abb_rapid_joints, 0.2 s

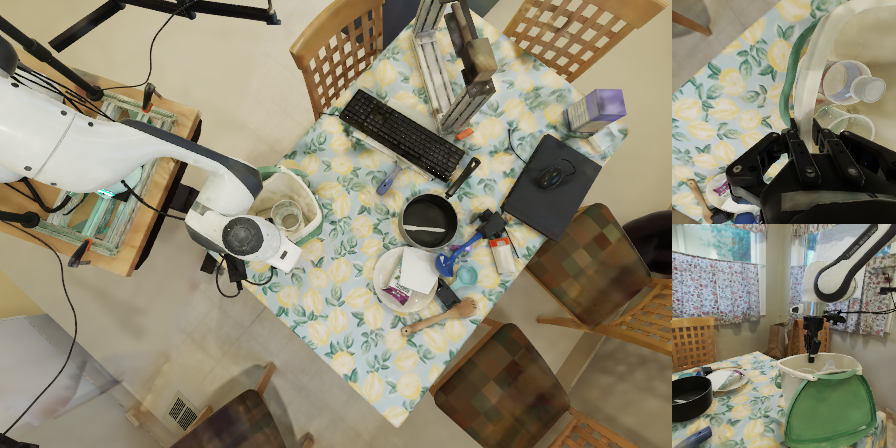R joints -1 21 -4 -119 4 139 -39, 582 -45 207, -1 3 -100, -55 84 4, 20. Camera 760 -58 1086, -5 14 -99, 94 33 0
MoveAbsJ [-1.4,20.8,-3.7,-118.7,4.4,139.1,-38.9], vmax, fine, tool0;
g_MoveTo 19.8;

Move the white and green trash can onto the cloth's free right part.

MoveAbsJ [-3.9,25.8,-3.2,-107.6,4.6,131.5,-45.8], vmax, fine, tool0;
g_MoveTo 0.0;
